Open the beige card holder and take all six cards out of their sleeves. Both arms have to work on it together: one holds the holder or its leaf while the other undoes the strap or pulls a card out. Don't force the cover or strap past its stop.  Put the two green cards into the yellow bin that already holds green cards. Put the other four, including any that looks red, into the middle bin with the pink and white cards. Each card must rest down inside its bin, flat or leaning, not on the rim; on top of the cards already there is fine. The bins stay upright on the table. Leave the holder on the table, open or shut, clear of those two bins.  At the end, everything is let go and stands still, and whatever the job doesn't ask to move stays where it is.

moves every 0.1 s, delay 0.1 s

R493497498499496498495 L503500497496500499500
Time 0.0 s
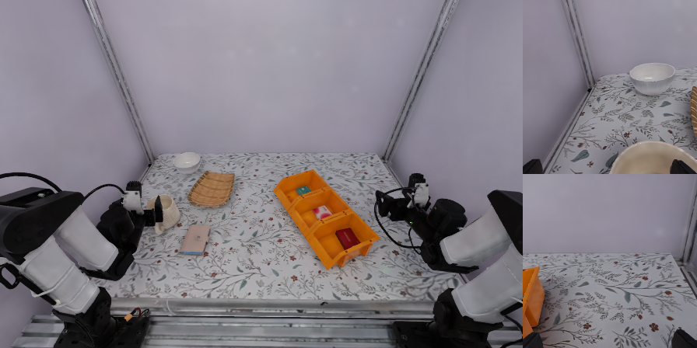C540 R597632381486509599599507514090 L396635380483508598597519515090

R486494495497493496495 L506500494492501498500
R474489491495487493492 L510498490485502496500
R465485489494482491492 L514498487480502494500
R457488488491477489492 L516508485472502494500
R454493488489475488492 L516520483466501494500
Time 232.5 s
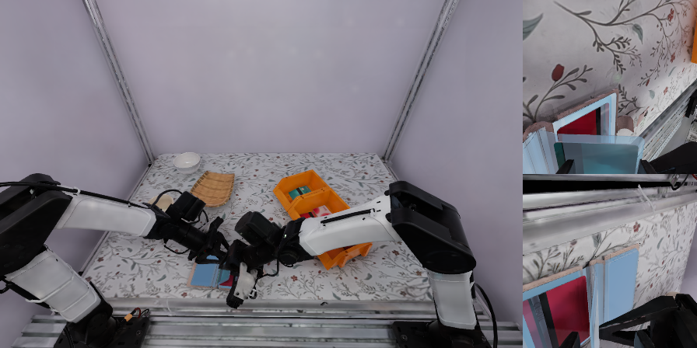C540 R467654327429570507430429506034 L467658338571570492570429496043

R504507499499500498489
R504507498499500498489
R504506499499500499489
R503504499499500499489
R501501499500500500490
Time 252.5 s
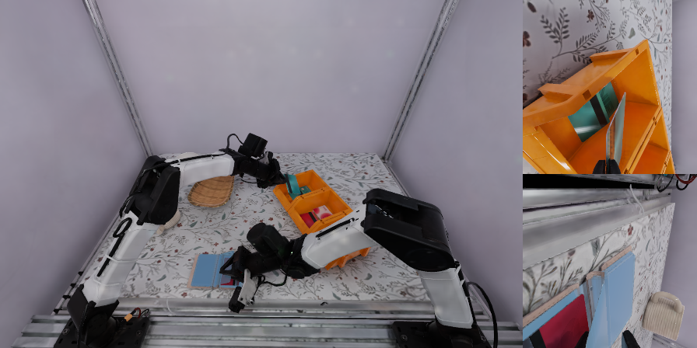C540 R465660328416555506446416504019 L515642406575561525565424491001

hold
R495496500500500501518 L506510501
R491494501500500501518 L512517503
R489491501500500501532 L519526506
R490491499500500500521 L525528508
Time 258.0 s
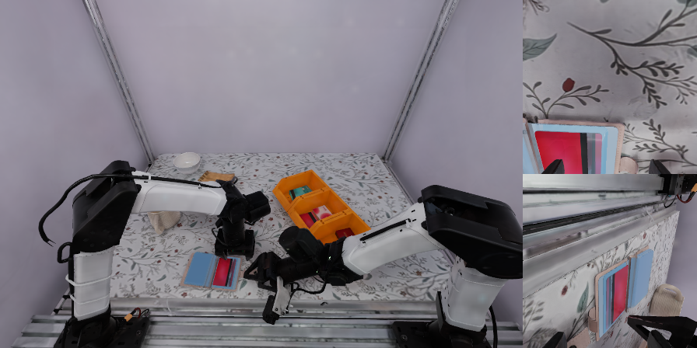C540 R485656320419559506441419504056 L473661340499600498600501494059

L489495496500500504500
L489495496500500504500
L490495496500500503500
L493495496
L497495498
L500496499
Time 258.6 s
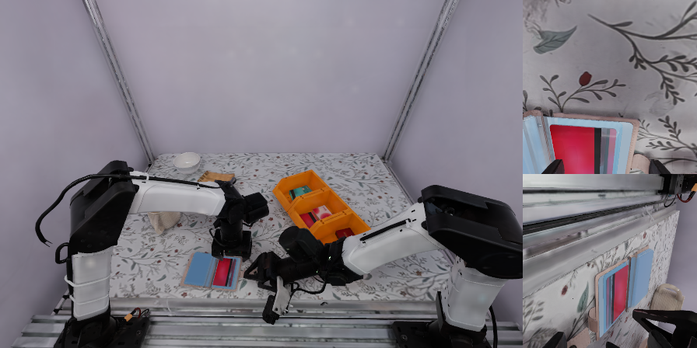C540 R485656320419559506441419504056 L471660339496600498600504494059

hold
hold
hold
hold
L502501501
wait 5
L498507498500502499500
L494511496500503498500
L493512496500503498500
L494511496500504498500
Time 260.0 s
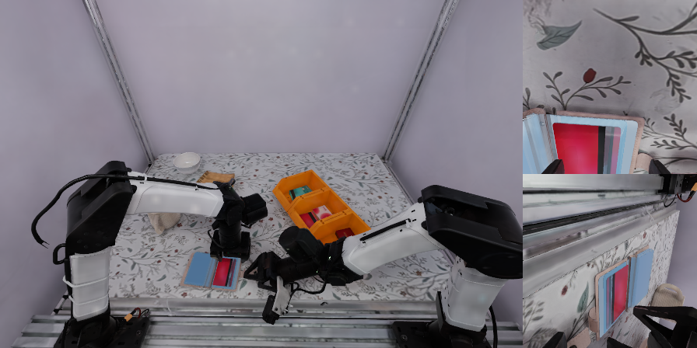C540 R485656320419559506441419504056 L468663337494600498600506494059

L499506499501504496500
L500506500501504495500
L499506499500504496500
L501507500500503496500
L502504500500503497500
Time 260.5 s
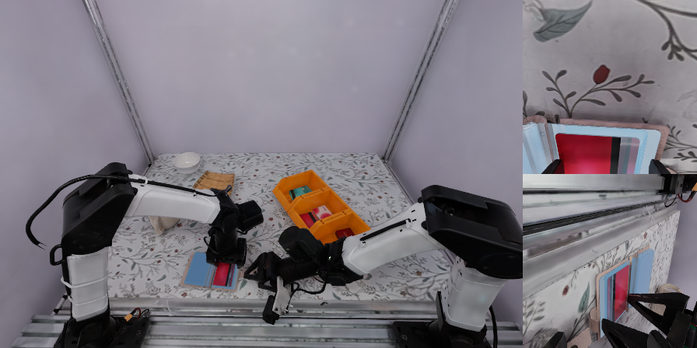C540 R485656320419559506441419505056 L467666337496600499600504492059

L502506500500503497500
L501507500500502498500
L500507500499502498500
L500506499
L499506499
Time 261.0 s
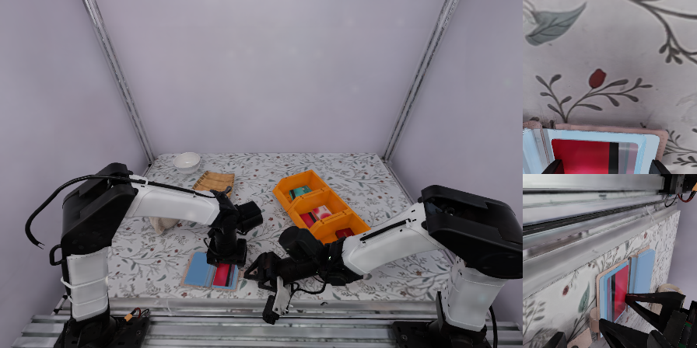C540 R485656320419559506441419505056 L467666337497600499600503492059

L499506499499502499494
L499506499499502499494
L499506499499502499489
L500506499499502499489
L500506499499502499489
L501506499499501499489
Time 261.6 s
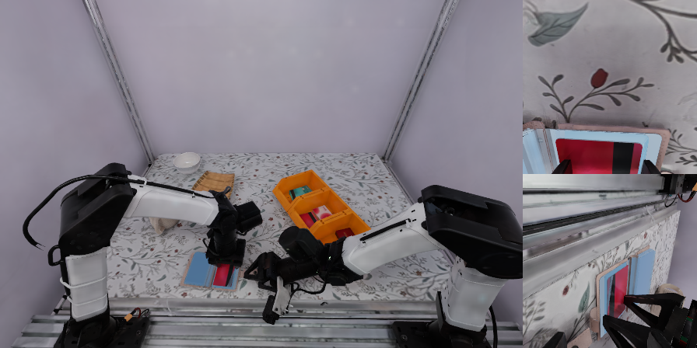C540 R485656320419559506441419505056 L467666337497600500600503490044

L500506499499501500489
L499506499499501500489
L499506499499501500494
L499506499499501500494
L499506498499501500494
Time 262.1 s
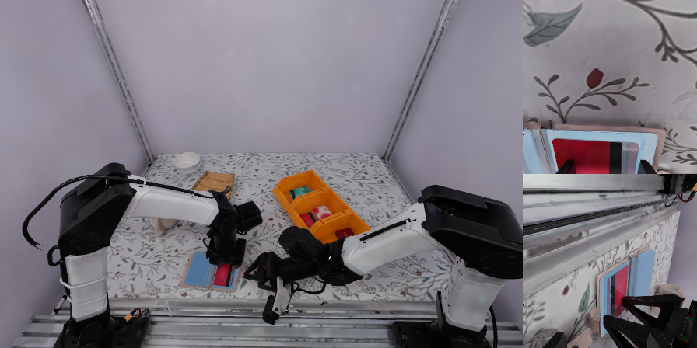C540 R485656320419559506441419505056 L467666337498600500599502490043

L499506498499501500504
L499506498
L499506499
L499506499
L499506499
L499506498
L499506498
L499506498
L499506498
L499506498
L499506499
L499506499
R500500500500500499495 L499500499498501493507
R500500500501500499495 L498493499497501485500
L499491499496501478500
L501490500496501475500
R491496504501501498500 L502489500496501474500
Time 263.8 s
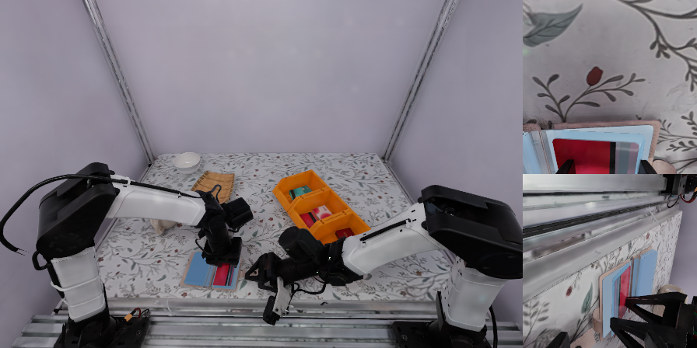C540 R486657320420560506440420505052 L467665337516599498598484490043

R483493508500501496500 L502488500496501474500
R470488514500503492500 L502488501496501473500
R465488517500504489500 L503488502496502474500
R476496513500504489500 L504490501497502480500
R486504510499504487500 L504490501497502480500
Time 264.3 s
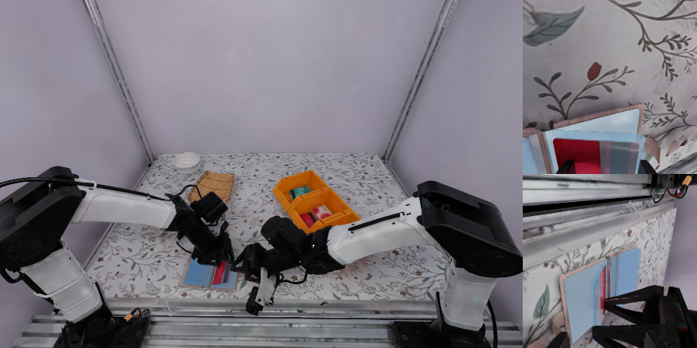C540 R473649324422562507438421505052 L466662337544589494589455493043

R492510509498504486500 L504490501498502478500
R494510508499504488500 L505490501498502481500
R497506506500503492500 L505490501498502479500
R504507503500503495500 L505490502498502477500
R504506502500502496500 L506490501499502480500
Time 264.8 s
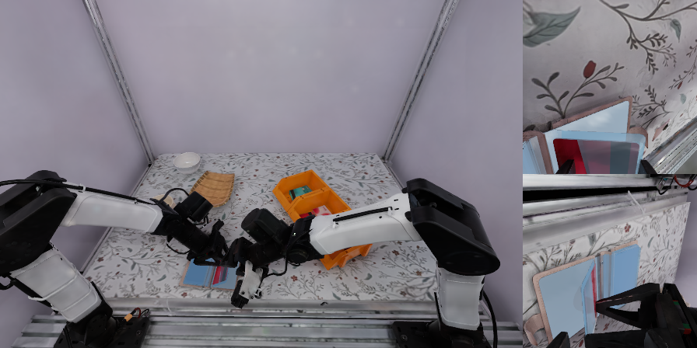C540 R471650325429570507430429507052 L465661337562578492578438495043

R501503503500502498500 L507491501500502486500
R497506504 L508493501500502492500
R493508504 L507494503501501495500
R490509504 L506494502501501495500
R490508503 L506495502501502495500
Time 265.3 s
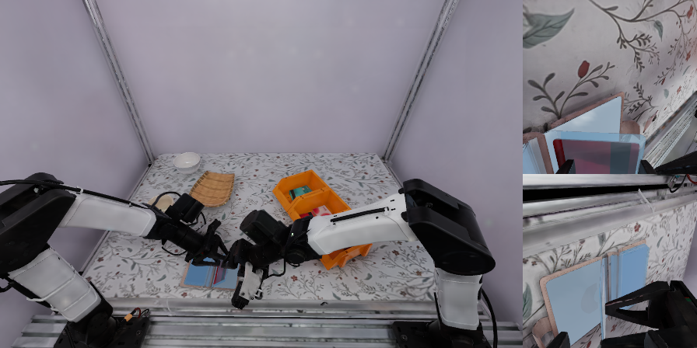C540 R471654326431572507428431508052 L465660337569572492572431495043

R489505502 L505495502500501496500
R488502503 L504496501500501497500
R488501503501501503500 L503498500
R488501503501501503500
R489499503501501503500
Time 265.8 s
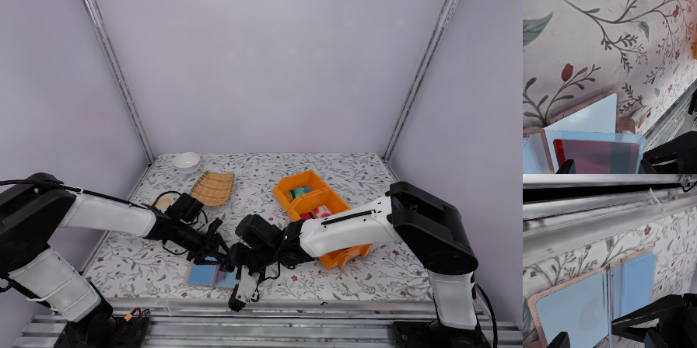C540 R469657326433573507427432508052 L466659338571569491569428494043

R490496503501501503500
R492495503501501504500
R493494503501501504500
R494495503501501503500
R494496503501501503500
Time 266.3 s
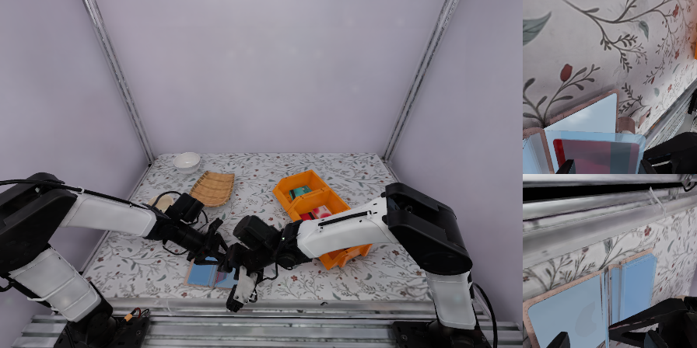C540 R468657326432573507428432508052 L466659338571569491569428494043

R495496502
R496497502
R497497501
R498499501
R499500500
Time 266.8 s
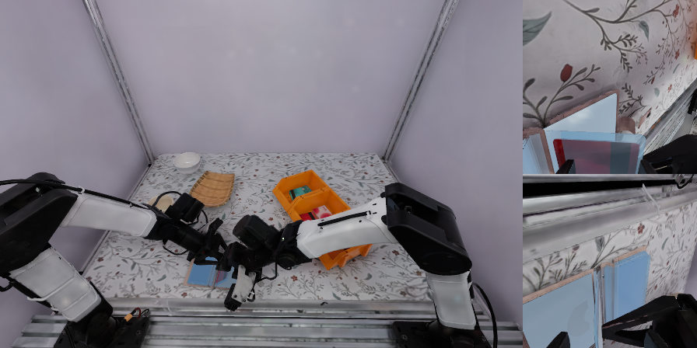C540 R466656327430571509429430508052 L466659338571569491569428494043

hold
hold
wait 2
R502503499 L500500500500500500504
R503506499
R503506499500500500494
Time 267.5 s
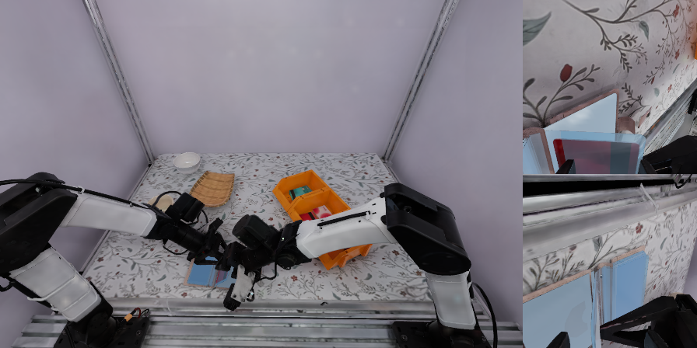C540 R466656327430571509430429508052 L466659338571569491569428494043

R503506500500500499494
R504507499499500499489
R505508499499500498489
R505508499499500498489
R505507499499500498489
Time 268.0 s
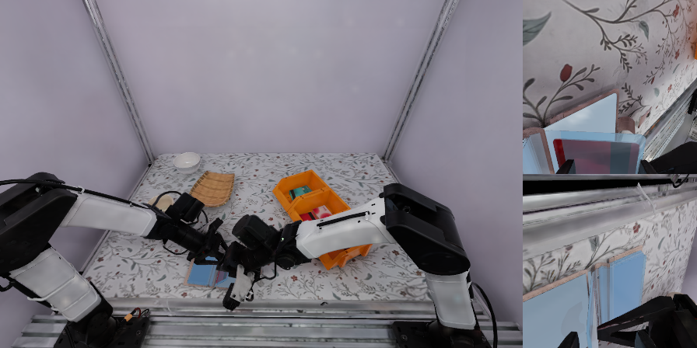C540 R465656327429570509430429508036 L466659338571569491569428494043

R505507499499500498489
R504506499499500498489
R504506499499500499489
R504505499500500499489
R503503499500500499489
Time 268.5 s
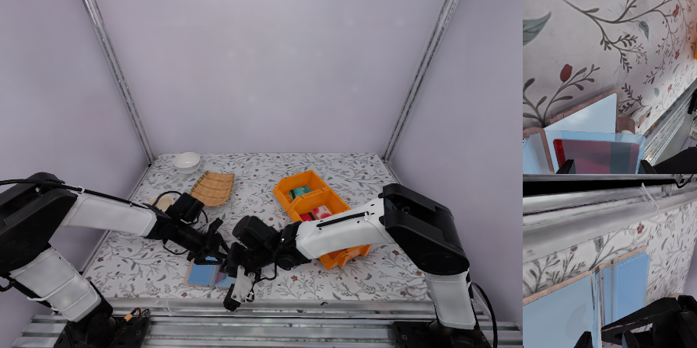C540 R467658327431571509429430508016 L466659338571569491569428494043

R500500500500500500491
R498497501500500501493
R498497501500500501495
R499498501
R499498500
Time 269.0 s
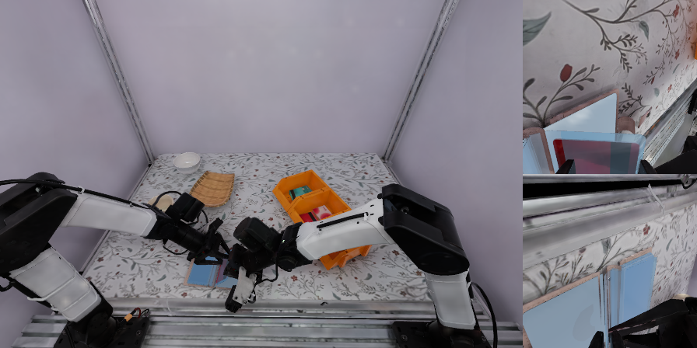C540 R467658327431572508429430508004 L466659338571570491569428494043

R499498500
R499498500500500500504 L500500500500500500514
R499498501 L500500500500500500513
R499498501 L500500500500500500511
R499497501
R499497500
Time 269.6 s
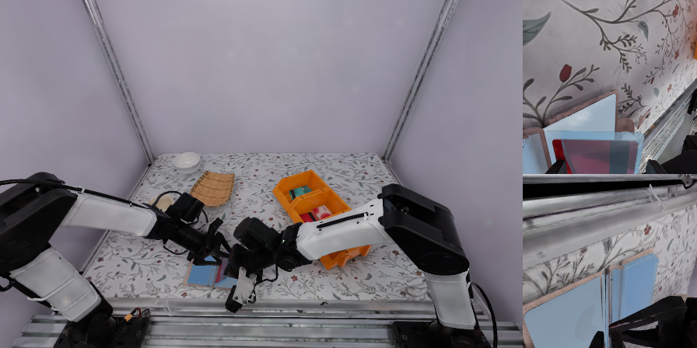C540 R467658327431572508429430508003 L466659338571570491569428494055

R499497500
R499497500 L493494500
R499498501 L486488500
R499496501501499507500 L481484499500500494500
R500494501501499514500 L479479499501499487500
R501493500502498521500 L479478495500500480494
R502491498502498525500 L478484488499501477494
R499485499501498521500 L487487489500502482489
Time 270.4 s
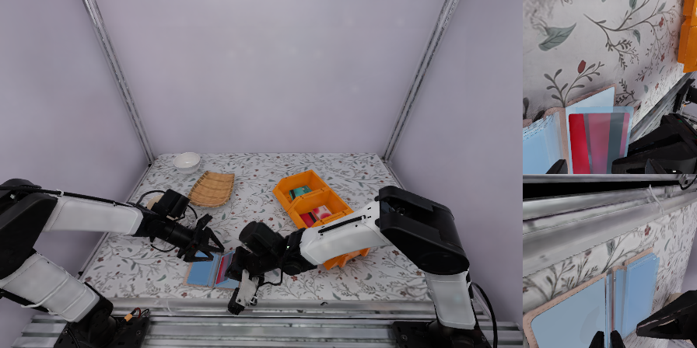C540 R468661326423564509437423507003 L458655339579561493561421501050

R498480500501498522500 L491485490502503480489
R497477500502498523500 L493482492504503479489
R498479500502498521500 L493485492503502482489
R499481501502498523500 L495489493503502484489
R499482502503498525500 L500491493504502485489
